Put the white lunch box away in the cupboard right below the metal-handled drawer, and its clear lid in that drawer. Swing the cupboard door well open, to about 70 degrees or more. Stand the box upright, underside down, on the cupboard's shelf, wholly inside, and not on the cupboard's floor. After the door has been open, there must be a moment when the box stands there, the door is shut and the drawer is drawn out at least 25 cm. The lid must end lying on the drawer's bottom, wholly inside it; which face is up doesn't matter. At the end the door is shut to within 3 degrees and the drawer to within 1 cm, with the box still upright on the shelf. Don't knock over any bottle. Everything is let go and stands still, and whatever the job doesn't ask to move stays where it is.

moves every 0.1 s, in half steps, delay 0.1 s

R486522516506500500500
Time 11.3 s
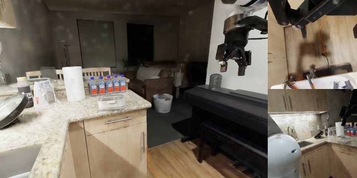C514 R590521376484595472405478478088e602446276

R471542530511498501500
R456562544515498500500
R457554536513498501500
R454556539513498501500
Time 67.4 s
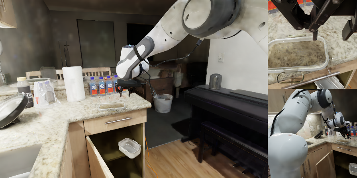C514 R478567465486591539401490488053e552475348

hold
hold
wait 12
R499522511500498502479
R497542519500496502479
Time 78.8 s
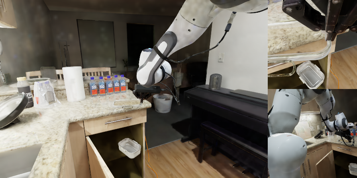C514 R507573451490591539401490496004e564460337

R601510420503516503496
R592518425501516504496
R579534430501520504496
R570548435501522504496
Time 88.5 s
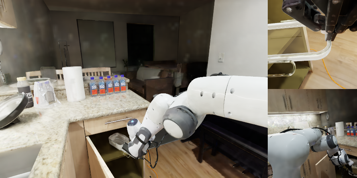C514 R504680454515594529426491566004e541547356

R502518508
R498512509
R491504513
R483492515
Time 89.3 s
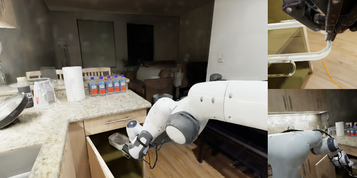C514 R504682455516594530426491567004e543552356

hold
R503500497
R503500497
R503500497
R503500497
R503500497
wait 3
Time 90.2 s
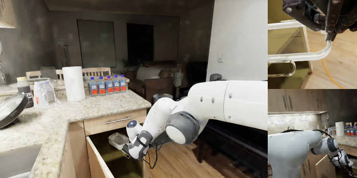C514 R504682455517594530426492567004e543552356

hold
R498496500
R498496500
R498496500
R510490491
R522484480
R537478466
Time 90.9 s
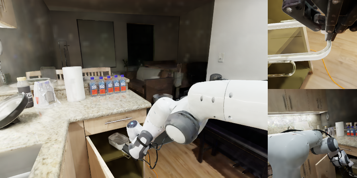C514 R505682455516594531426491567004e543550356

R546470455
R557460448497498497496
R562450445
R570438443499494496496
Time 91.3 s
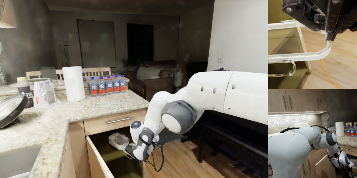C514 R510680451515594531425490566004e539540357

R572428442499492496496
R575412446501486496496
R575398448501480496496
R578380451503472495496
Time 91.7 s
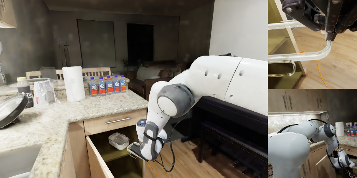C514 R519672445513593533423489562004e537526357

R581368453503468495496
R579354453503464495496
R577346455503462495496
R564336461503460495496
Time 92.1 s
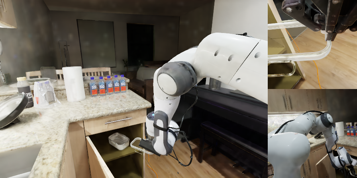C514 R529655441509592538414488549004e537508355

R553330466503460495496
R535324475503460495496
R522322482501460496496
R507322494501460496496
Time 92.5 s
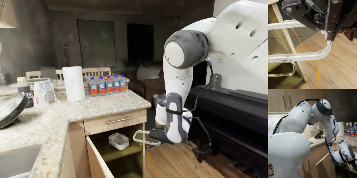C514 R536633437502591541406488532004e544487351

R499320504501460498496
R494326510499464496496
R491330515499464496496
R490340519500466494496
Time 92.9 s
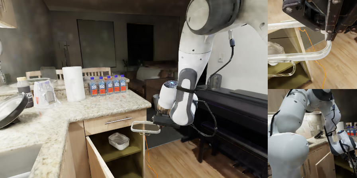C514 R534609436494591541402487514004e559468345

R493348520502468493496e605422442
R492356527502468493496
R486360533500468494496
R472374559499466496496
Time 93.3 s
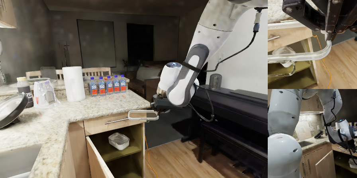C514 R530587438488590541401487498004e575457338

R460386587499464496496
R455420608500470498497
R452454620500476498496
R452482620498482500497
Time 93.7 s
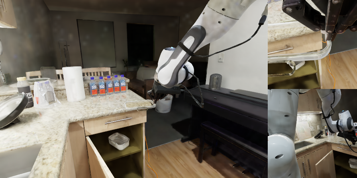C514 R525571446484591539402490483004e581454335

R449504622497484503497
R448514627497486505497
R453516623497488505497
R454514625497488503497
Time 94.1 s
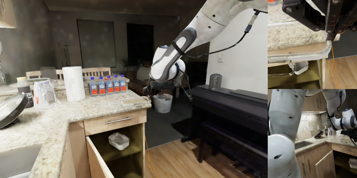C514 R519569458482591538404491475004e580459343

R452514626497486503497
R454510613497488503497
R453512615499488502497e472590577
R454514619499488502497e468598576
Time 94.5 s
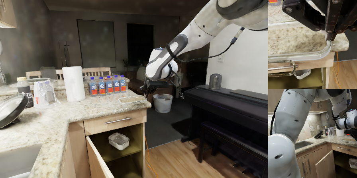C514 R513571470479591536405490470004e579468352

R464512600499492502496
R464518600499492502497
R469522597499492502497
R477520586499494502497
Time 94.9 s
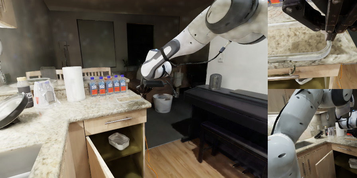C514 R508572479478591535407490466004e576476359

R480528577
R486534567
R491536560
R494528551
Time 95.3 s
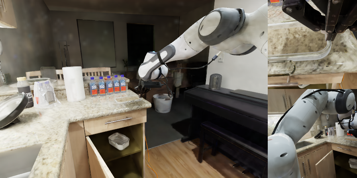C514 R505576486477591534407490464004e574484364

R497524544
R500520539
R501520537
R503520536
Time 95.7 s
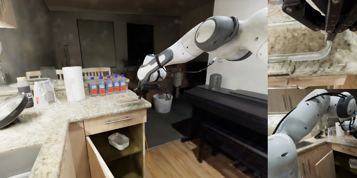C514 R503580488476591534407489464004e572489366

R505522536
R505522536
R505518534
R506512532
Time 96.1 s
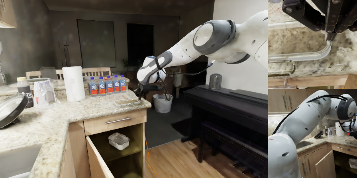C514 R503582489476591534407489464004e572491367

R505508530
R507504529
R509504529
R509504527
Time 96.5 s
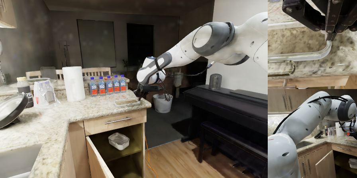C514 R503583490476591534407489464004e571492368

R507500527
R504494524
R503494520
R502494514
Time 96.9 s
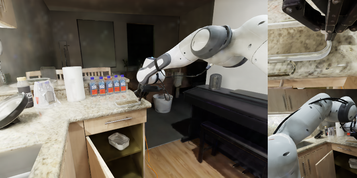C514 R504584492476591533407489464004e571495368

R500494508
R501494504
R500494500
R500494498
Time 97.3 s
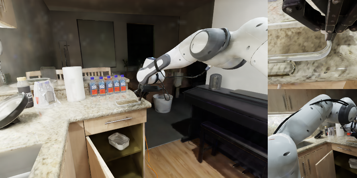C514 R504584493476591534407489464004e570496369

R500494498
R500494498
R500494498
R500494498
R500494498
R500494498
R500494498
R500494498
R501496498
R501496498
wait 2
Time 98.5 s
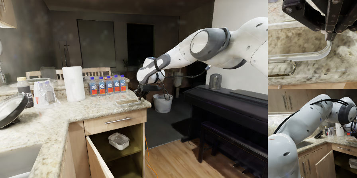C514 R504583494476591534407489464004e570496369

R501502496
R501502496
R501502496
R501502496500498500527
R501502498500498500527
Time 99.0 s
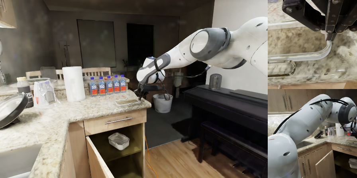C514 R504583494476591534407489464004e570496369

R501500498500498500525
R502500500500498500516
R502502500500498500507
hold
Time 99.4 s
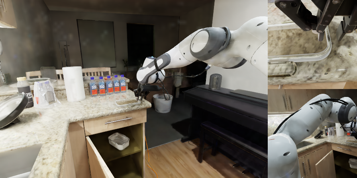C514 R503583493476591534407489464031e570495369

hold
hold
hold
hold
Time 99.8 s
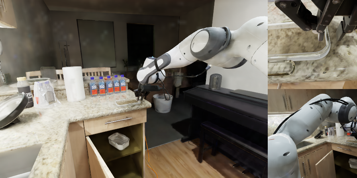C514 R504583493476591534408489463031e571495369

hold
hold
R500466484
R502430468
R493426442500498500500
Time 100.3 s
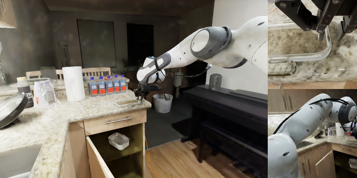C514 R503582493475591534408489463031e571494368

R487434419500496498500
R486458411497496497500
R480486404497494495470
R477502403497496495469
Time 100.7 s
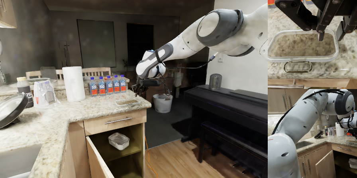C514 R500572484474591533410489459029e572483363

R473512402497496497473
R482510422499498496482
R480508422499498496491
R478504423501498496500
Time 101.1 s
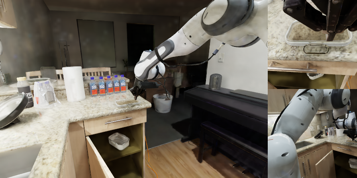C514 R495574471474592530412490454000e572476358

R470504415500498494500
R476502432
R473502428501498496500
R473502428501498496500
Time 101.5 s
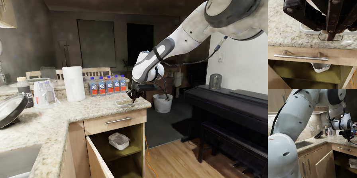C514 R490576459474593527414490450000e571472354

R471504421503496495500
R477502436503498495500
R474502432503498495500
R472502431503498495500
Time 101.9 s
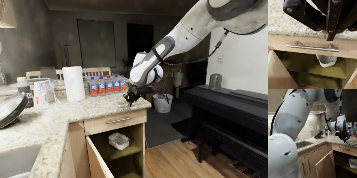C514 R486578448474593526416491446000e570468351

R468502424501496496500
R474500437
R472504437501498496500e479480468
R471508435503498495500
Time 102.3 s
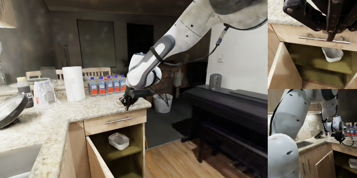C514 R481580437474594523419492443000e568465347

R465512428503498495500
R473508443
R473512443501500498500
R475516444
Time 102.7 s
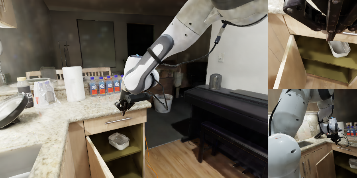C514 R476583426474594521421492439000e565464344

R470522438501500496500
R475518449
R470522448501502498500
R470526448501502498500
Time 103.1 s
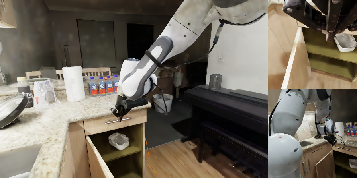C514 R471587415475595518422492437000e563463342

R467534442501502498500
R472526456
R468532455500502500500
R463536452500502500500
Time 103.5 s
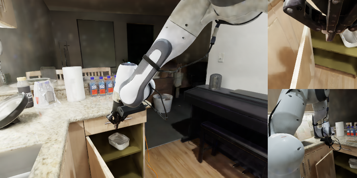C514 R468592405476596517423492436000e560464340

R459544444498502500500
R462540458
R460544455500502500500
R457546453500502498500
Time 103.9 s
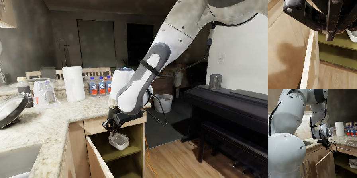C514 R464597396476596514424491435000e556465339

R453550446498502499500
R458542457
R456544458500502500500
R456546456500502500500
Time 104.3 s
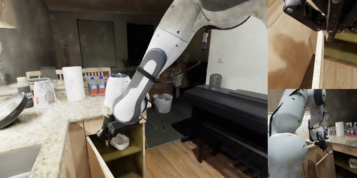C514 R460603386477597511425490434000e552467339

R451552446500500500500
R456544458
R457552459500502500500
R456560464500502500500
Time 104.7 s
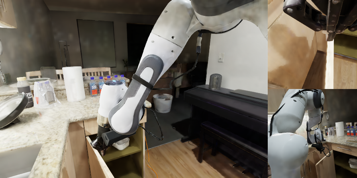C514 R456609376478597509426489433000e547469338

R456566464
R457584476500502502500
R462592489
R468592502
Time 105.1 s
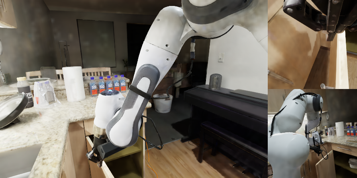C514 R453617369478597507427489432000e542474337

R472572511
R473562515
R471552518
R473548517
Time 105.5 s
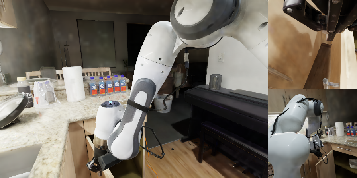C514 R453627368478597506427488433000e537480339

R473544515
R474540513
R474536513
R477534514
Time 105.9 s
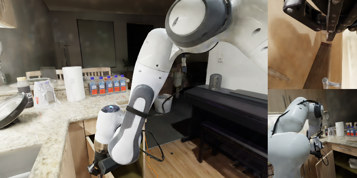C514 R453631368478597506427488433000e535484340

R477534514
R477534514
R476530512
R476524512
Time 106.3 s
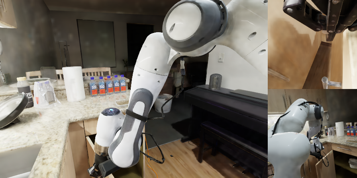C514 R453634368478597506427488433000e534486340

R478518512
R478514512
R478512512
R478512512
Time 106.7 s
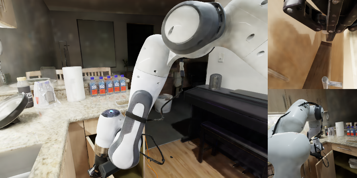C514 R452635369478597507427488433000e533487341

R482512509
R487512505
R493508504
R497504503
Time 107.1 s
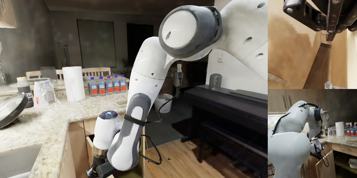C514 R450637370477597508426489433000e531489340

hold
R502496501
R504496499
R503496497
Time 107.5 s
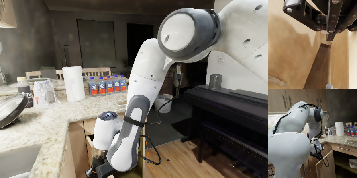C514 R449638370477597509426489433000e531490340

R503496497
R503496497
R503496497
R503496497
R503496497
R503496497
R503496497
R503496497
R503496497
R503496497
R504496499
R502496500
R519498510500498500500
R536500522500494500500
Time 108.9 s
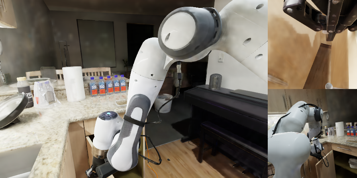C514 R450637370477597509426489433000e531489340

R552500532502492500500
R562500540502488501500
R572500546504480501500
R583504551506476500500
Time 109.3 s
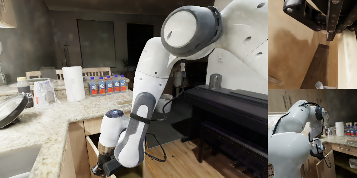C514 R456637374476597509428489432000e535488343

R563506538506480500500
R566506541507478502500
R567506543509474502500
R558504541509474502500
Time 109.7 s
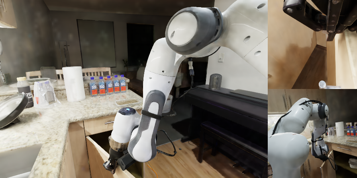C514 R466637380474596510434490425000e540487347

R563502554513474503500
R568504563515472502500
R563504562515472502500
R565506568515472502500
